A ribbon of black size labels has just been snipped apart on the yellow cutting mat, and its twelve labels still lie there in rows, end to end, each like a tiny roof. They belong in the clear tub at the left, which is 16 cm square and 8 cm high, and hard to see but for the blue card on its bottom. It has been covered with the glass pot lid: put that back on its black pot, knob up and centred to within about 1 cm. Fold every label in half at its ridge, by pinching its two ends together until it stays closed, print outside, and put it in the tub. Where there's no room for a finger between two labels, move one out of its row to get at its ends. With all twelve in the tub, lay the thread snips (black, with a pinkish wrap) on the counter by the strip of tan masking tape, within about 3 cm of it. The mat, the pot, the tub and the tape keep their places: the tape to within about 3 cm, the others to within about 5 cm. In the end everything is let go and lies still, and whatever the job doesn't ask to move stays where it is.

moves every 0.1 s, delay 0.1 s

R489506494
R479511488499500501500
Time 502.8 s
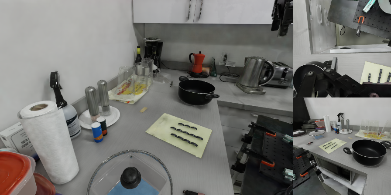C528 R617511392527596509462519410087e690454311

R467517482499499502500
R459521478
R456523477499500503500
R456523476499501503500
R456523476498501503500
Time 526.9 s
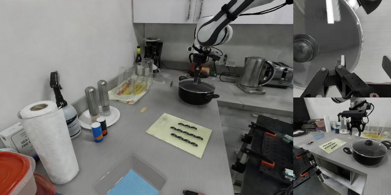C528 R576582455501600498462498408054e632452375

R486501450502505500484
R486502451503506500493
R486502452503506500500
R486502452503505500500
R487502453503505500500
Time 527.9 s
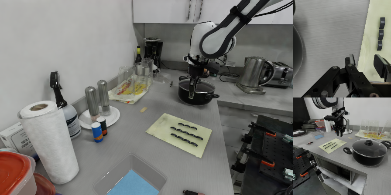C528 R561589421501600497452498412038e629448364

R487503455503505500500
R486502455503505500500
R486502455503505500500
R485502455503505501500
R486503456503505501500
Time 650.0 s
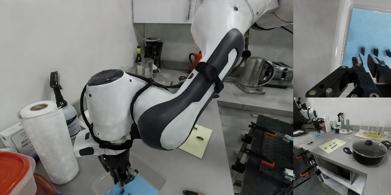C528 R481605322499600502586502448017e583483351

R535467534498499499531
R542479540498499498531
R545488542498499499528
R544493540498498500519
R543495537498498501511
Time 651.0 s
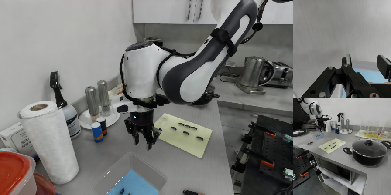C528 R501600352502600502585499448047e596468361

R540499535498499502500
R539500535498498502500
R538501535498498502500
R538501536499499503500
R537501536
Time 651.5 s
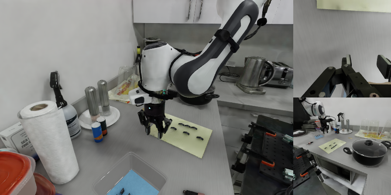C528 R512603367502600501585498448047e602465367

R537501536
R537501536
R537501536
R537502536
R537502536
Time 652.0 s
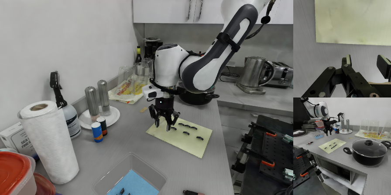C528 R523605382502600501585499448047e608463371

R536503535
R535506534
R533509533
R528516526
R523520519
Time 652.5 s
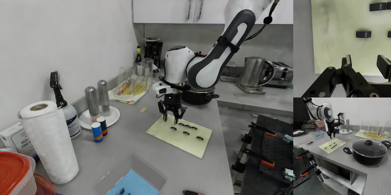C528 R534610398502600501585499447047e611463376

R516523512
R510519505499498502500
R505519500499498502500
R502517499500497502500
R500516499500497503500
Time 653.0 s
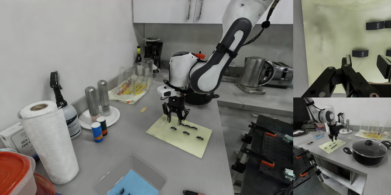C528 R538616400503600500585498447047e611465379

R499516500500498503500
R498515500500498503500
R498514500
R497513499
R497510499
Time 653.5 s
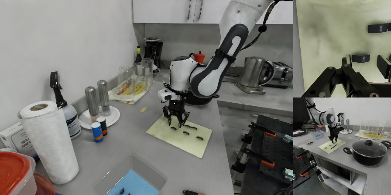C528 R538620400502600499585498448047e609468381

R497507498
R497504499
R497503499
R498502499
R498502499
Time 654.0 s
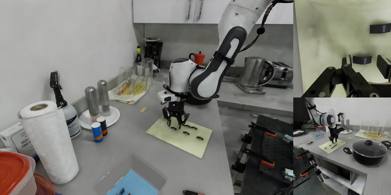C528 R538621400502600499586498448047e608469381

R499502498
R501502498
R502501498
R502500498
R502499499
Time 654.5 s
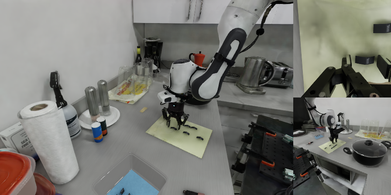C528 R537622400500600500586500449047e608469382

R501498499
R501498500
R501499500
R501501500
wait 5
R500500500500500500460
R500500500500500500460
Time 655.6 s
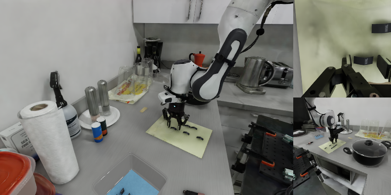C528 R538623400500600500586500449045e608469382

R500500500500500500460
R500500500500500500464
R500500500500500500473
R500500500500500500482
R500500500500500500491
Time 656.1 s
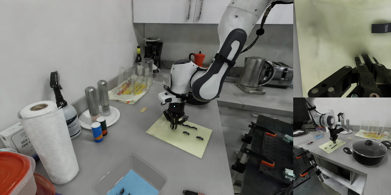C528 R538623400500600500586500449005e608469381

R500500500500500500495
R500500500500500500495
R500500500500500500495
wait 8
R500483500
R499466499
R495456490
R494450479
R493457467
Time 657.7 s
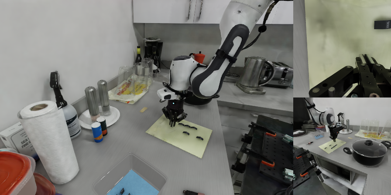C528 R534615399498600501586502449005e610466379

R492465459499501497495
R491475455499501497495
R489481453498501497495
R487485452498502497495
R486486453498502497495
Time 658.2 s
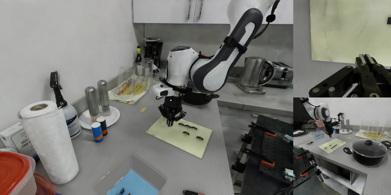C528 R528606381498600501586502450005e610461371

R485486455499502498495
R484485456
R482484457
R481484457499501497495
R480484457499501497495
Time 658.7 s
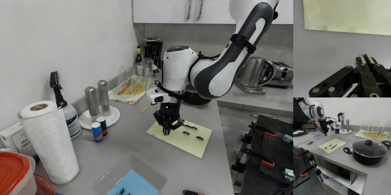C528 R521603365498600501586503450005e608460365

R480484457498501497495
R480485456498502497495
R480487456498502497495
R479489455498502497495
R478492454498501497495
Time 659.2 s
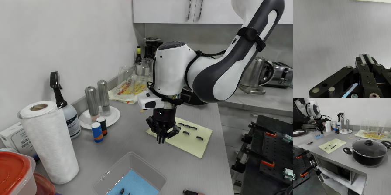C528 R514599349498600502586503450005e604460359

R477495454498501497495
R476498453497501497495
R476500453497502497495
R476501453497502497495
R476505454498501497495
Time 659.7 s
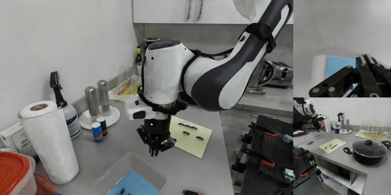C528 R507597334497600502586503449005e600462354

R475508455498501497495
R477519460498501497495
R479527467499501497495
R484527480499501497495
R488529491500501497495
